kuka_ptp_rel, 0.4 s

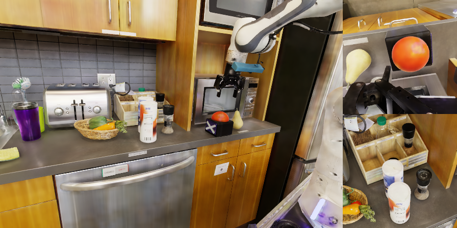R joints 25 -21 -36 -139 -16 129 21, 469 -102 203, 15 -2 -99, 37 93 3, 87. Camera -50 658 367, 74 -60 -29, -62 -79 5

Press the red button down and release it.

PTP_REL {A1 0.37, A2 -0.05, A3 -0.29, A4 0.17, A5 -0.27, A6 -0.32, A7 0.09}
GRIP(86.5)
